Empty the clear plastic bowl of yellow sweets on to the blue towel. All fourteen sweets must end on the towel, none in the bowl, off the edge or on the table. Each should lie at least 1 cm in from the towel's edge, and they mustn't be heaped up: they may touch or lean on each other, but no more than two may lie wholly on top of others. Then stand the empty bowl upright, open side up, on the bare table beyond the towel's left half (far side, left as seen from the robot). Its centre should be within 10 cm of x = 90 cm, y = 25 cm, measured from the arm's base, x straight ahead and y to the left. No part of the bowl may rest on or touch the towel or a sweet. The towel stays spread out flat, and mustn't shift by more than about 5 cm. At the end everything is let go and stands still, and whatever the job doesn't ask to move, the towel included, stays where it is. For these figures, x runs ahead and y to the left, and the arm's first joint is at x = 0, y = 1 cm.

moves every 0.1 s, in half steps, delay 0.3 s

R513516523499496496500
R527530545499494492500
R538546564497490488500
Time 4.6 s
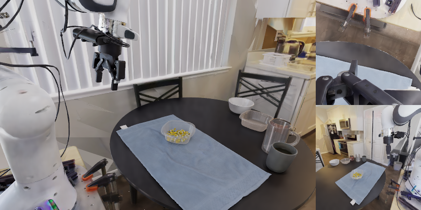C525 R452558406480598493425490566088e389473321

R531540552496492491500
R535542555494490491500
R543540560494490490500
R550540573495488487500
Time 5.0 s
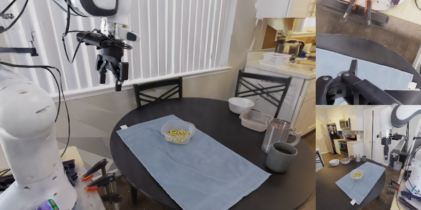C525 R455562412484599493423492564088e391471325

R553544580495488487500
R555548584495488487500
R555550586493488488500
R555550586492488486500
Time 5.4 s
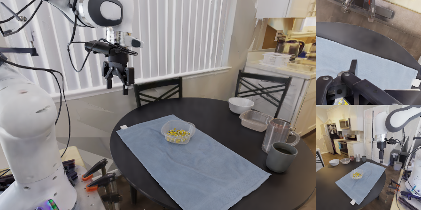C525 R460569420490599492420497560088e398467333

R556552588494488485500
R556552588494490485500
R545536564496494491500
R547536563496494491490
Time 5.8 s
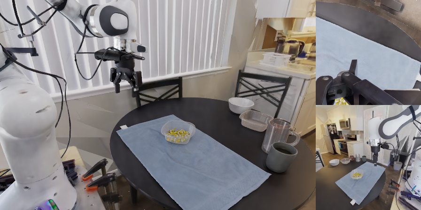C525 R468577432499599490416505554088e408464345

R552538567496492489490
R558544576497492486492
R543536560498494490500
R543542565498494490491
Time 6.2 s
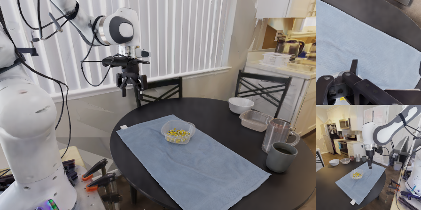C525 R472583439503599489414509550077e416463354

R548544567497492488491
R555548575496490484493
R543538560498494490500
R545544564498494490491
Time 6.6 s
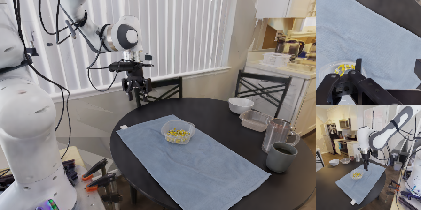C525 R477589447510599488413514546068e423465363

R548548567499492487491
R553554574499490486490
R539542560498494490500
R539548562498492490492
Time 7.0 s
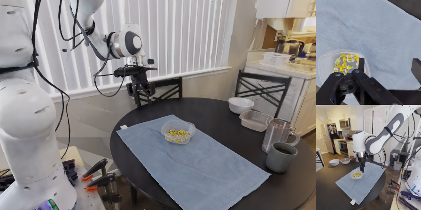C525 R484596455517598487411521541060e432468372

R545552564499490487492
R550556566500490485493
R541548555499492487500
R539548545499494487500
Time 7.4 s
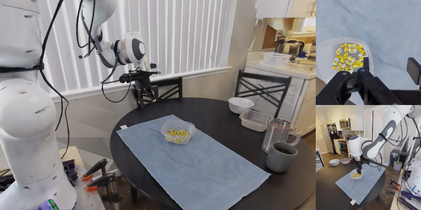C525 R489603462523596487411526536051e439472379

R538542537499494487500
R536538531499494487500
R533532528500494489500
R529526525501494491500
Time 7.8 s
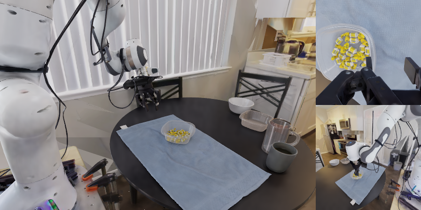C525 R492610466528595487411530533050e443476385

R526522522501496491500
R525518520501496491500
R523516519502496493500
R523516519502496493500
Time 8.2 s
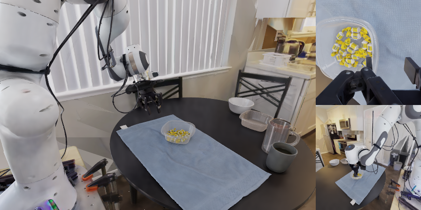C525 R495614468531594487411534530050e445479388

R523514519502498493500
R520510518502498493500
R516506518502498495500
R514502514
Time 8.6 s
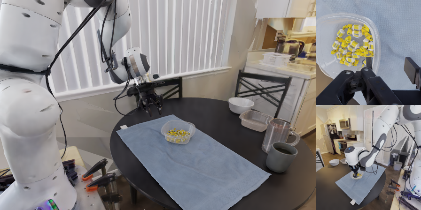C525 R497617469533593487411536528050e447481390

R513500512
R513498512
R513498512
R511500511
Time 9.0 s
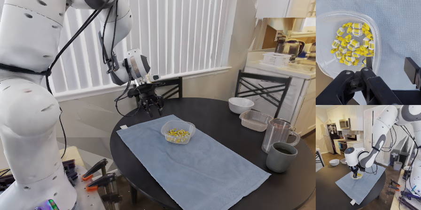C525 R497618469533593487411536528050e447482391

R507502508
R503502503
hold
hold
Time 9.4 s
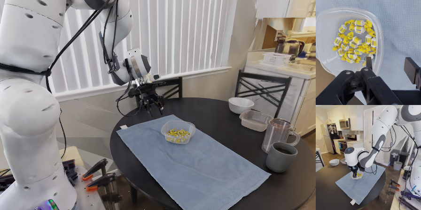C525 R498617471535593488411537528050e447482391

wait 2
R513524501500504500500
R527552504
R539574506500506500500
R533566506
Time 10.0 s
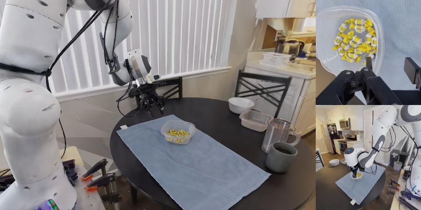C525 R499618471535593488412537528050e448483393

R528566506
R524558506
R520552503
R518546502
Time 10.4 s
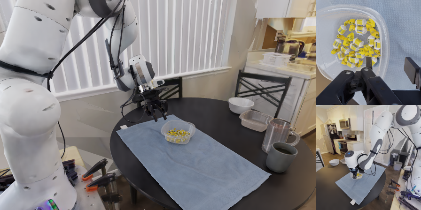C525 R504627470535593487412537530050e451488396

R516538502
R514530503
R510524503
R508518503
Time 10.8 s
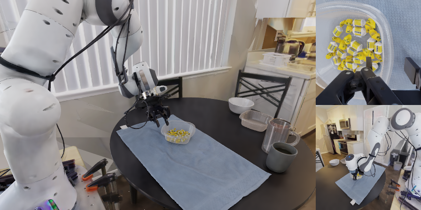C525 R507635470535593487412537530050e454493399

R507516502
R507516502
R507516502
R507514502
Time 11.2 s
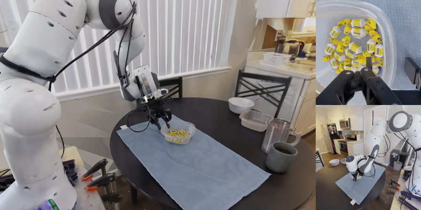C525 R508638470535593487412537530050e456495401

R505510502
R503506503
R501502502502502499460
R501500502502502499460
